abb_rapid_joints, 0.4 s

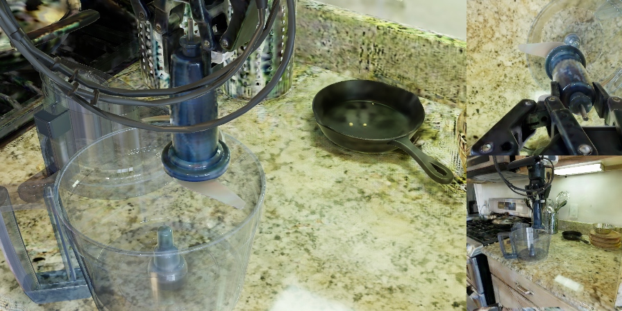R joints -2 -17 -4 -134 -1 117 -6, 453 -52 275, 0 0 -100, 0 100 0, 39. Camera 41 -391 573, 65 47 -59, 58 -81 0
MoveAbsJ [-2.3,-17.3,-4.1,-133.8,-1.0,117.5,-6.0], vmax, fine, tool0;
g_MoveTo 39.0;

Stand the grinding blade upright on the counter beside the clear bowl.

MoveAbsJ [-7.5,-3.5,-12.4,-120.6,-0.7,117.9,-19.7], vmax, fine, tool0;
g_MoveTo 0.4;
